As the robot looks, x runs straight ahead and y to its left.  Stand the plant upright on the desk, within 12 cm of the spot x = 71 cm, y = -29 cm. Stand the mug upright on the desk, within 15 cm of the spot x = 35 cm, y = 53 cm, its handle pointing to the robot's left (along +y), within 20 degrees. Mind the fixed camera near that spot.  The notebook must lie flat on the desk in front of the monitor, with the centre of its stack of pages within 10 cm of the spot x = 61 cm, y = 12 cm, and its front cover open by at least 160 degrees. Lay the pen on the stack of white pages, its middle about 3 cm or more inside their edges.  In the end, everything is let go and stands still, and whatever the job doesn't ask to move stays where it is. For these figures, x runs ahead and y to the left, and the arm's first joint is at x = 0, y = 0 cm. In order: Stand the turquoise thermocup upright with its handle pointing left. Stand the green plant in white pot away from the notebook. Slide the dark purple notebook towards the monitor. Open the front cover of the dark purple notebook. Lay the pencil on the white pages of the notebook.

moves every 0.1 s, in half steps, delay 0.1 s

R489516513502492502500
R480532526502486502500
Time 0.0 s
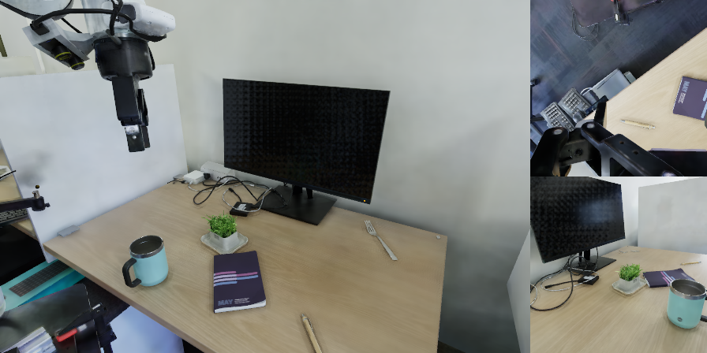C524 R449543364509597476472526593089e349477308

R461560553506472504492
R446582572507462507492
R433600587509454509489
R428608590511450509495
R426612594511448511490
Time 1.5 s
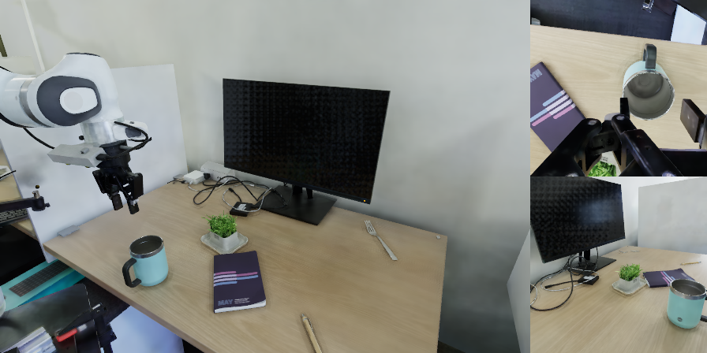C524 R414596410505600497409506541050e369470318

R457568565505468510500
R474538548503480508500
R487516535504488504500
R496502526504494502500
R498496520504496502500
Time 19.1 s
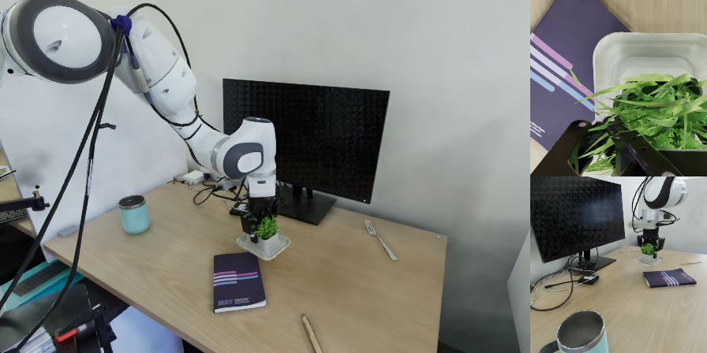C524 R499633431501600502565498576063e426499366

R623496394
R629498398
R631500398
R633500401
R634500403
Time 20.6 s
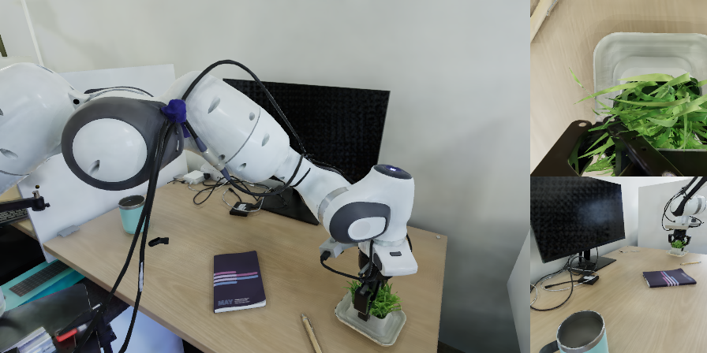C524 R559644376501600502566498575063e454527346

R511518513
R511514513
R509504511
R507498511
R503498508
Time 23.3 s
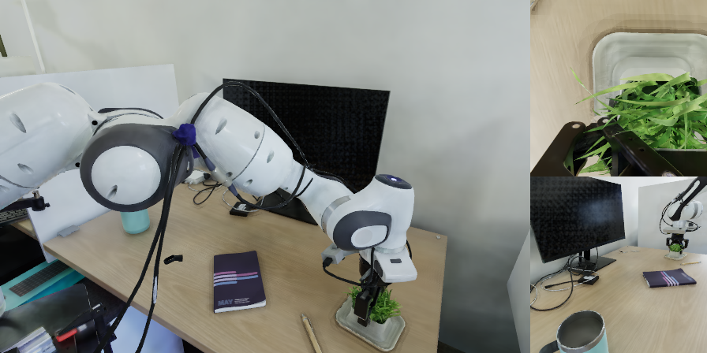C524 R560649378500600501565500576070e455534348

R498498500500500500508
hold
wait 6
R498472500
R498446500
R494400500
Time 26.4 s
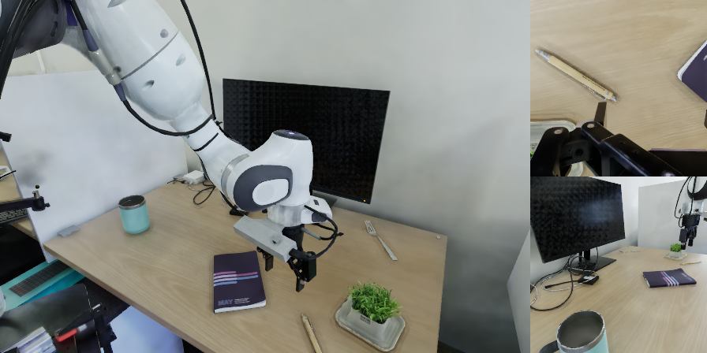C524 R508628382497600499424498565088e430488338

R398500500504404494500
R400500500505404492500
R402500500505406492500
R424508500505412492500
R444516497504420494500
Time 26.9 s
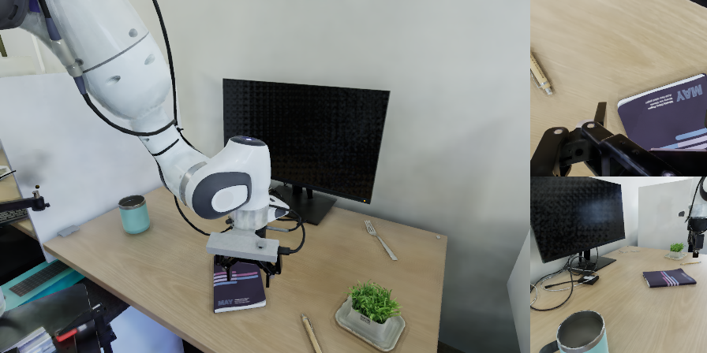C524 R488631383497600498401497514088e424483336

R474512498504444494500
R494504500504464494500
R508496503507480493500
R511494507507486493500
R511492507506488495500
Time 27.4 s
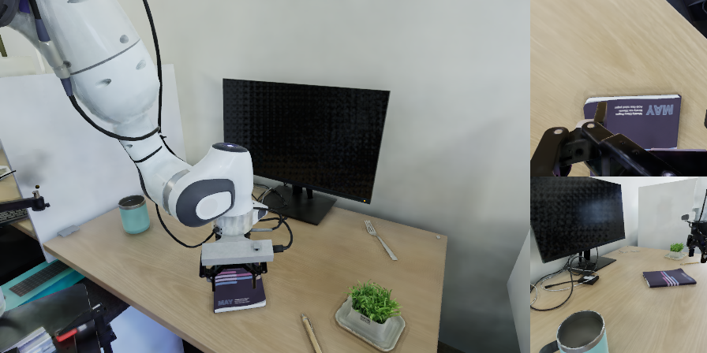C524 R481634382497600497401497489088e422482335

R511492507504490494500
R510494505504492496500
R506496502502496496500
R502496502
R500498500
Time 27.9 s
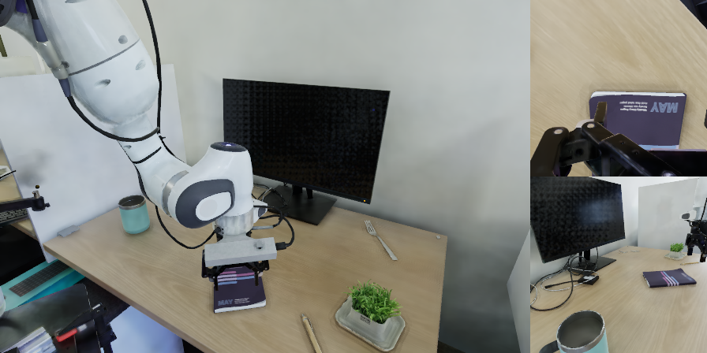C524 R483633383499600500401499484088e422482334

hold
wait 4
R500524496
R503550492
R503580488
R505604490
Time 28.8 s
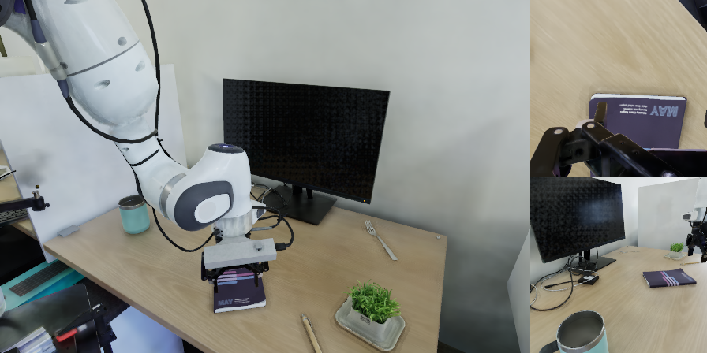C524 R483635382501600499402501482088e423483334

R502604498502506502500
R504596504502506504500
R509580511
R515570513
R516562519
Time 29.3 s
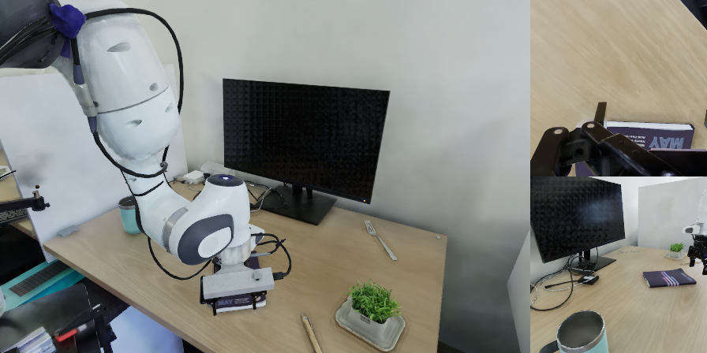C524 R481649379499600501402500483088e432490336

R514560523
R509548533
R507538543498506500500
R494528554496518500500
R481520563496530498500
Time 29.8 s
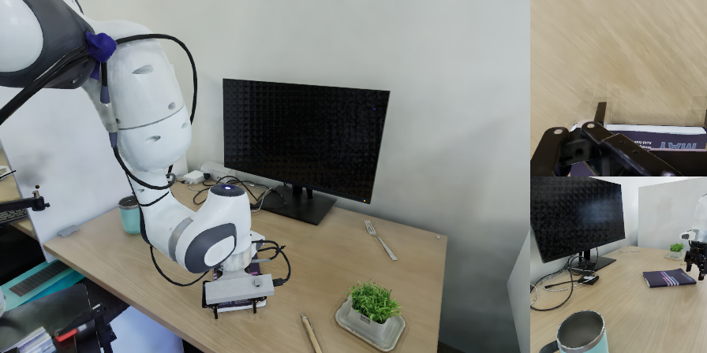C524 R481654383499600501401499484088e436494339

R472520570496540500500
R466520573498546500500
R500500500500500500500
R500500500500500500500
R505500490
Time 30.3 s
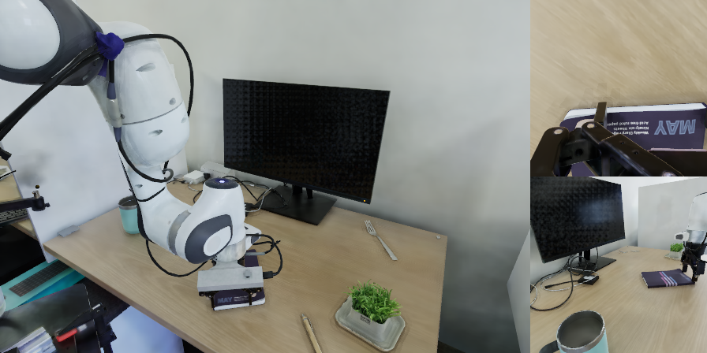C524 R478654389500600501400500492088e435494343

R505502488
R503502492
R500502496
hold
hold
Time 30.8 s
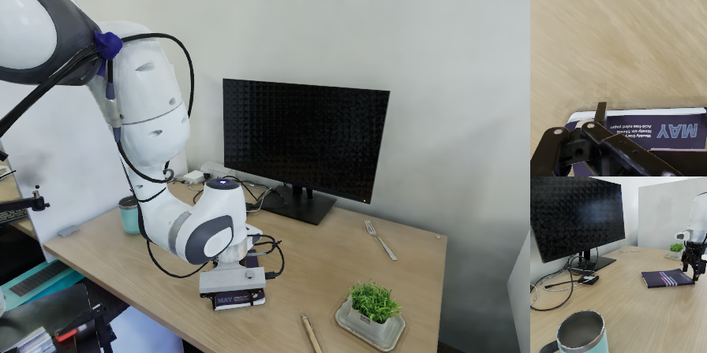C524 R479654388500600501400500491088e435494343

hold
R505496490498498500500
R509492483498494502500
R518492477498492502500
R524494472496490502500
R518504477496492502500
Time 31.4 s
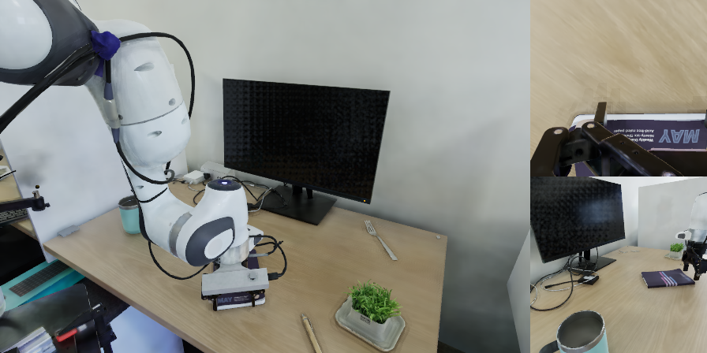C524 R480653387500600502401501488088e435494341

R513512489496494502500
R508520499
R506528504
R506528504
R508526505
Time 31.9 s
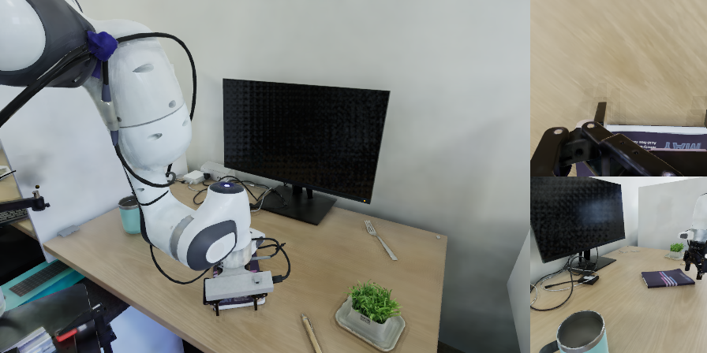C524 R481654383500600501401500484088e436494340

R511520507
R513518507
R511514507
R506510504
R502506502
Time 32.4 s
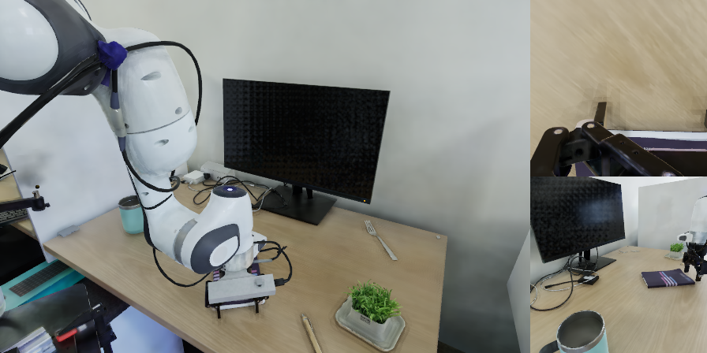C524 R482656384500600501401500484088e438496340

hold
hold
R498496498
R498496498
R498496500
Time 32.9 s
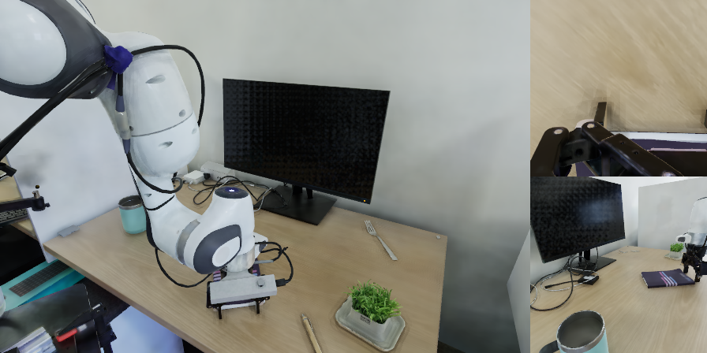C524 R483657384499600500401500484088e438497341

R498496500
R498496500
R498496500
R498496500
R498496500
R498496500
R498496498
R498496498
R498496498
R498496498
R496498498
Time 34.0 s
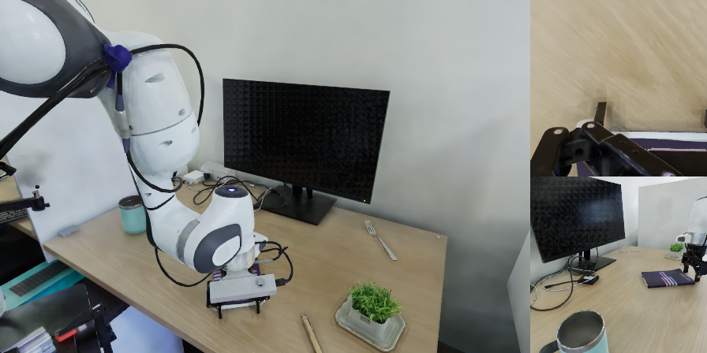C524 R483657384500600500401500484088e438497341

R496498500
R496500500
R496500500
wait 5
R497500510
R493498517500502500500
R481498533500512500500
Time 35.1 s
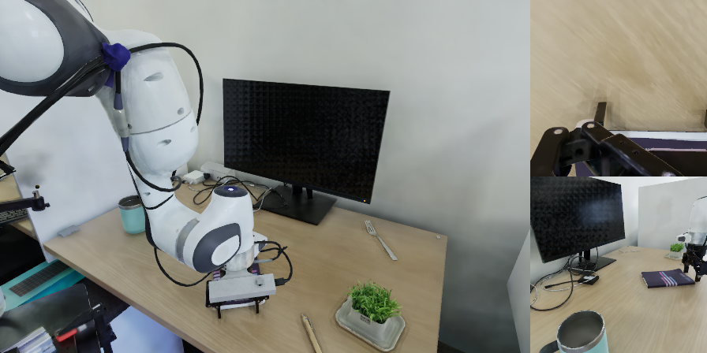C524 R482657384500600500401499484088e438497342

R472500544500522500500
R466500551500530500500
R463500555500536500500
R467500555500540500500
R469502558500540500500
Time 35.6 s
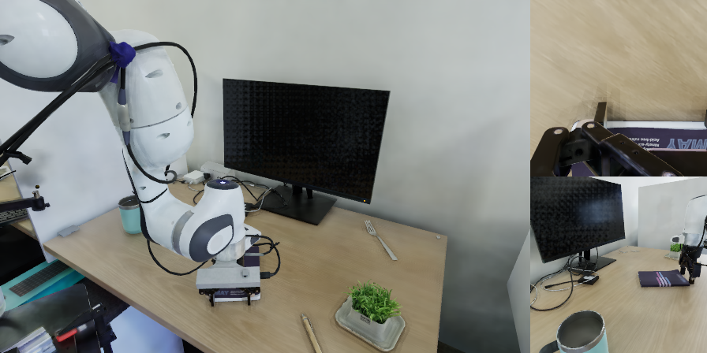C524 R477657392499600500400499497088e436497346

R475502558500540500500
R479504560500542498500
R487506563500542498500
R492508568500542498500
R498508570500540498500
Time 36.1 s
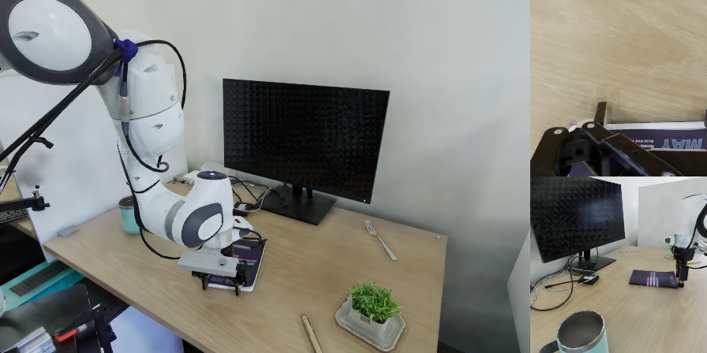C524 R469656404499600500403499524088e431496355

R502510570500540500500
R504514569500540500500
R508518569500540500500
R511522567498538500500
R511526565498534502500
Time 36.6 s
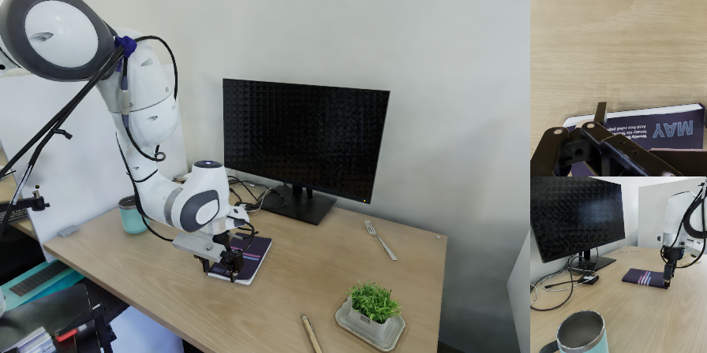C524 R467654416500600501412500547088e427497361

R513526561498532502500
R517526558498530502500
R517526540498522502500
R516526523498514502500
R510502505498508502500
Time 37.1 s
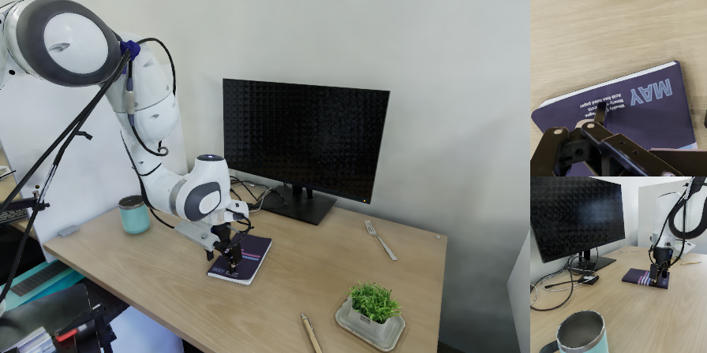C524 R467654425500600500421500561088e425499366

R503478490
R505460482505504510500
R508444475514504519500
R527448468529504537500
R547456460542502550500
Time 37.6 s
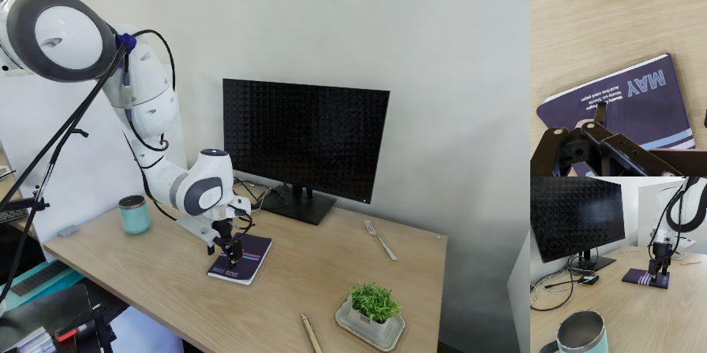C524 R467649425495600504424494565088e427497361

R564466459553504559500
R573474470559504561500
R577482490565504564500
R578486508569506564500
R564502527564506555500
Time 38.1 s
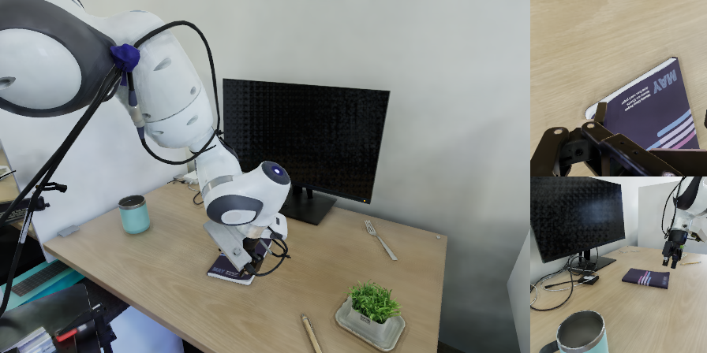C524 R476640413461587530437452561088e441500336

R555516541556506547500
R532534553542506530500
R513546561531504517500
R506536555521502508500
R509520541516502503500
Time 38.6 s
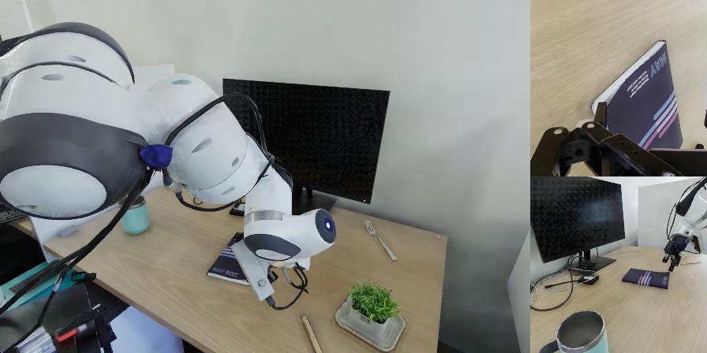C524 R480643416444568548453426549088e453516324

R518512528512502501500
R520508520510502499500
R519510518510502499500
R517510515510504501500
R515512513508502501500
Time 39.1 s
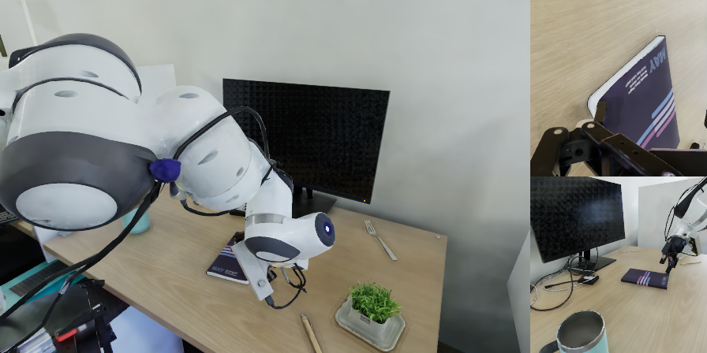C524 R480644419444566550453425547088e454518324

R511510509506502500500
R508510505
R504510502
R502510500
R502510500
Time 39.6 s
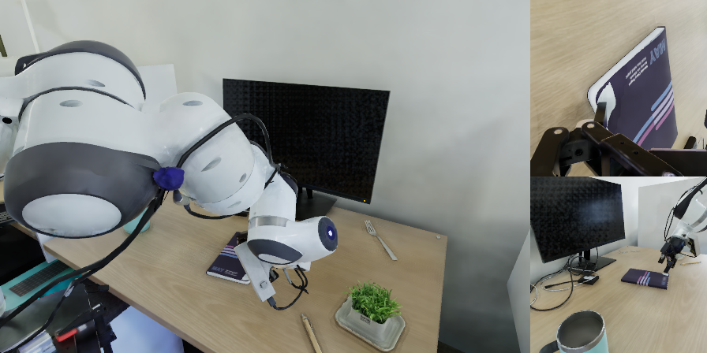C524 R482644420444564552454423545088e455520324

R502492500
R502474500
R505466482500488500500
R507460462500478500500
R513468435498464498500
R519482413496454498500
R512502423496458498500
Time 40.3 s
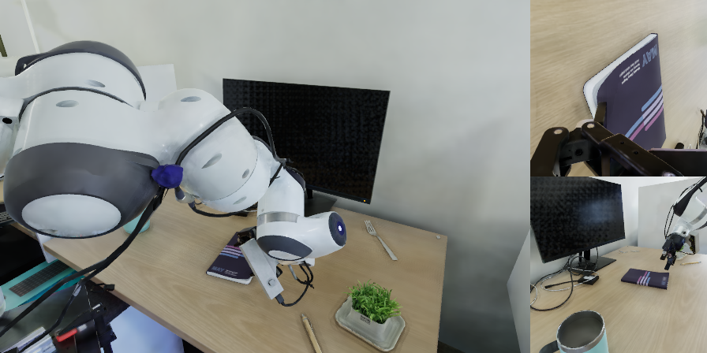C524 R483640416438562547450422538088e455520324

R507520444496468498500
R496536474496480498500
R487544491496488498500
R490534495496492498500
R497522494496494498500
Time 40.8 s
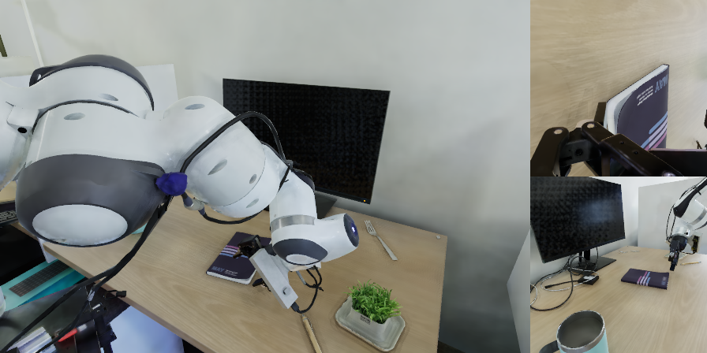C524 R482643409432562538445422530088e456524325

R505510492496496496500
R509506489496496496500
R509504489496496496500
R507504489496496496500
R503502490
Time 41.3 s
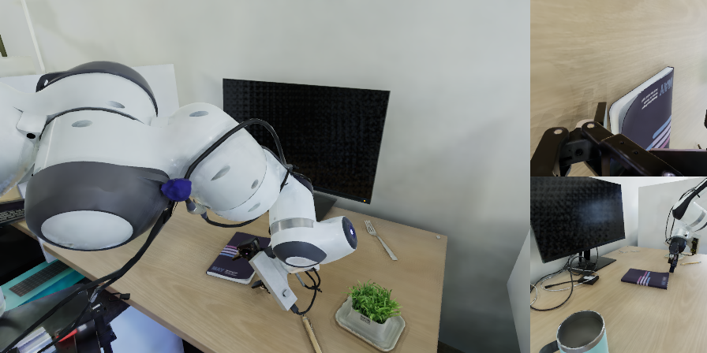C524 R482645410431563537444422529088e457525326

R500502494
R498500496
hold
hold
R500496498
R500496498
R500496498
R498496498
R498496498
R498496498
R498498498
hold
R496498498
R496500498
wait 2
R491500509
R484500519
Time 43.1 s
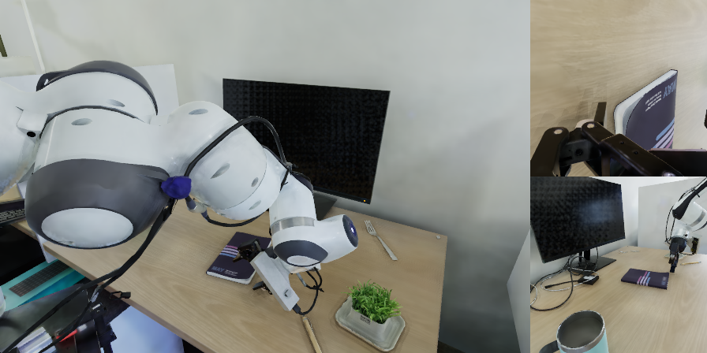C524 R483645409432564535443423529088e457525326

R480500526
R477500532
R477498534
R477498536500506500500
R479494536500508500500
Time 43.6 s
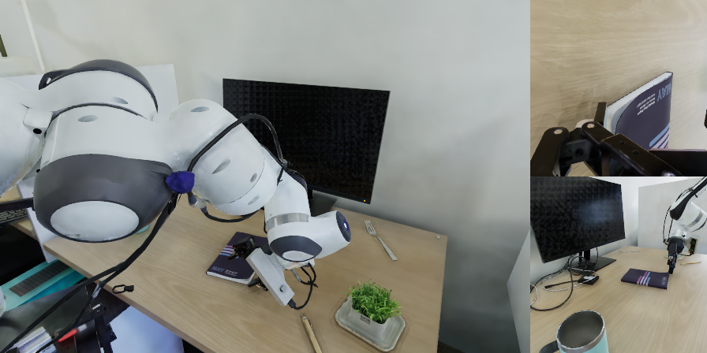C524 R479645412430564533443423528088e457524329

R481488535500510500500
R483480531500510500500
R484472527500510500500
R486464523500508500500
R486460521500508498500
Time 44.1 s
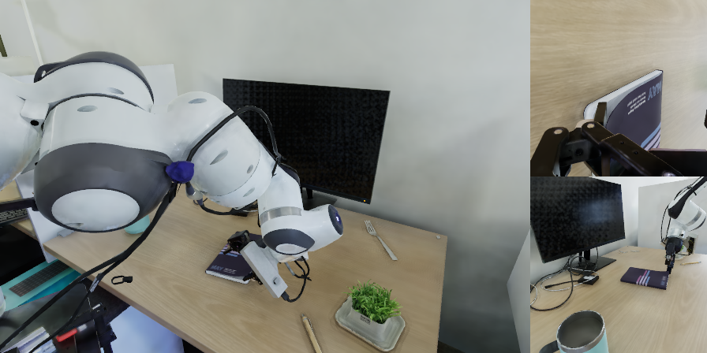C524 R475643415430564532443423528088e456522330

R482452521500508498500
R476446520502510500500
R474442520502510500500
R472440518502510500500
R481456512500510500500
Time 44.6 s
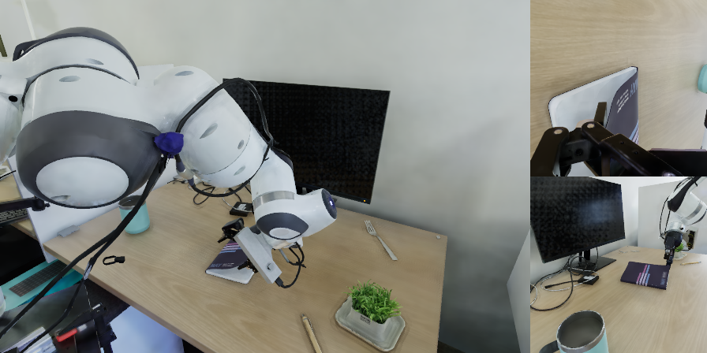C524 R472635418430564532443423528088e453516330

R489474509500510500500
R497488508502510500500
R499494510502510500500
R501496510504510500500
R503494512504510500500
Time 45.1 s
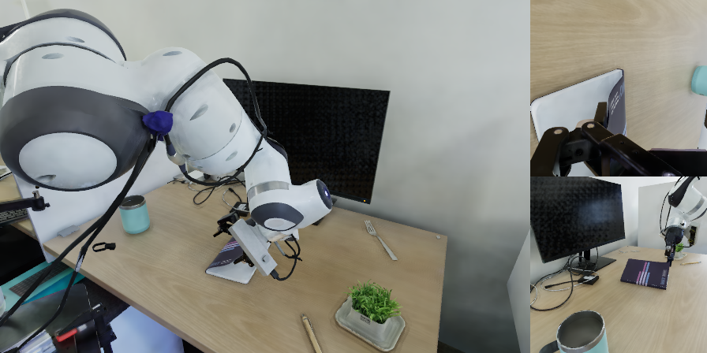C524 R470631418430564532442424529088e451512330

R503494510502508500500
R501496506
R502498504
R500498504
hold
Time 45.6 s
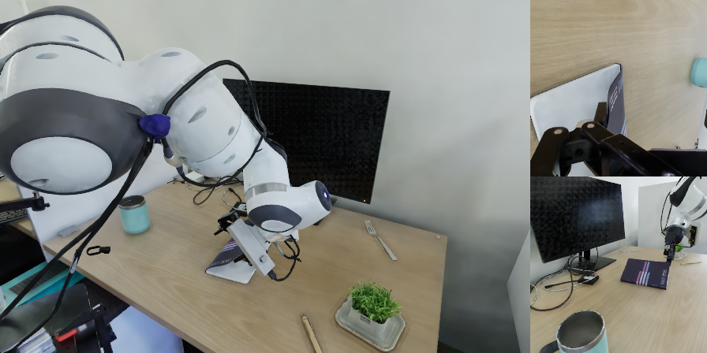C524 R470630419432564535444423530088e451511328

hold
hold
hold
hold
R485496511492496479484
R468490521481494460484
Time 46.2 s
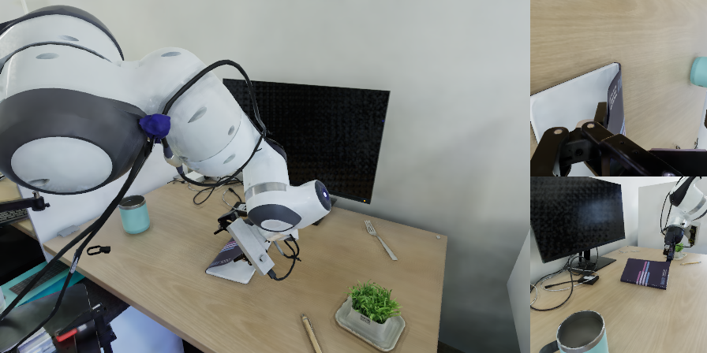C524 R470630419432564535444423530088e451511328

R450484528471488439471
R436478525462482427481
R434478517461482418471
R441478507465484417480
R452486496471488415484
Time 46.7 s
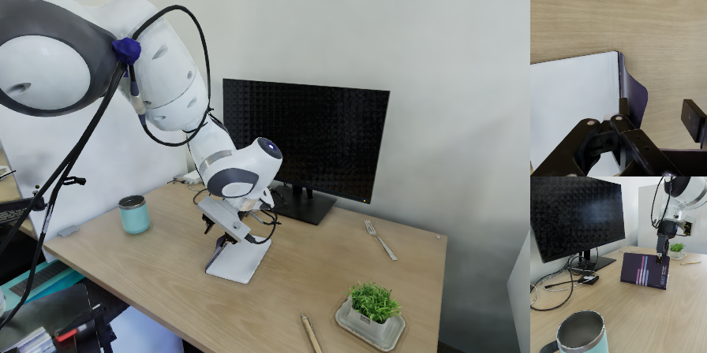C524 R461629428458588521419453536048e437495339

R463492491477492414495
R462500495485494416495
R468498497493496439500
R465500505496498450500
R477500506497498460500
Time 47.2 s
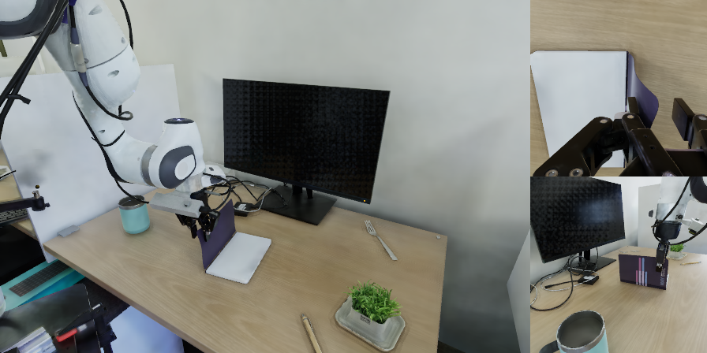C524 R452630430505600508407502536038e414483352

R477510512497496458500
R477514514499496466500
R468524519499496462500
R476522520499496466500
R470538526499494462500
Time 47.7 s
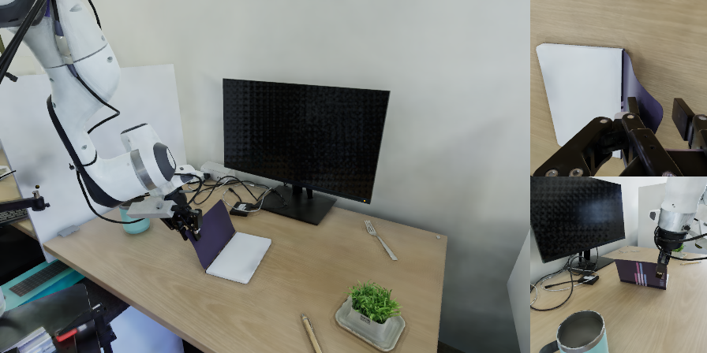C524 R446632431528596508410524535038e404482359

R467552529498492456500
R465558535497494464500
R466556545496496472500
R468548550497496482500
R470540550497496486500
